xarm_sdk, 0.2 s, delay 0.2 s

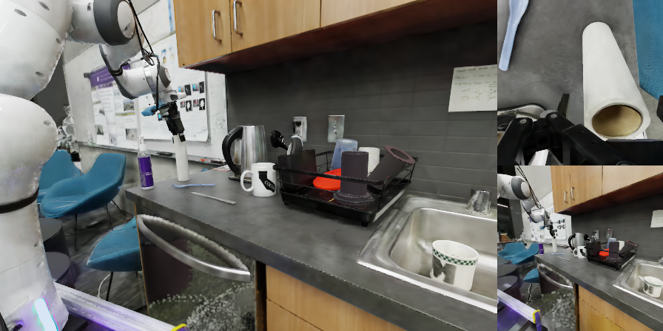R 717 182 305, 21 -15 -97, 59 81 0, 85. Camera -178 -491 394, 91 36 -19, 36 -93 -3
arm.set_servo_cartesian([717.4, 181.6, 305.5, 179.8, 15.1, 143.9])
arm.set_gripper_position(812)

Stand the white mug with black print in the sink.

arm.set_servo_cartesian([699.1, 152.8, 361.6, 179.9, 15.2, 140.8])
arm.set_gripper_position(850)
